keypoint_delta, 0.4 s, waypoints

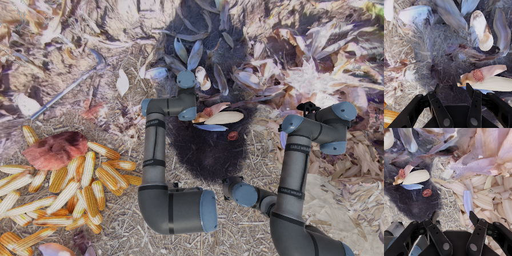R 541 890 142, -15 98 -9, 99 14 -9, 87. L 4 960 313, -1 100 0, 99 1 13, 74. Camera 1144, 4 98 17, 100 -4 0

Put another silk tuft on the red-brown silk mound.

R500500500496499501504501500 L687492403492500436507501560
